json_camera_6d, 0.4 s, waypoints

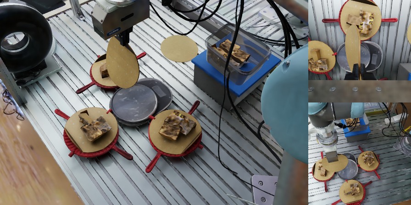R -83 -172 736, -2 59 81, 77 -51 39, 2. Camera 729, 2 -59 -81
{"arm": {"position": [-0.083, -0.172, 0.736], "rotation": [-0.642, -0.626, 0.443, 0.767, -0.512, 0.387], "gripper": 0.002}}

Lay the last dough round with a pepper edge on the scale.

{"arm": {"position": [-0.133, -0.068, 0.658], "rotation": [-0.654, -0.619, 0.435, 0.757, -0.521, 0.395], "gripper": 0.000}}
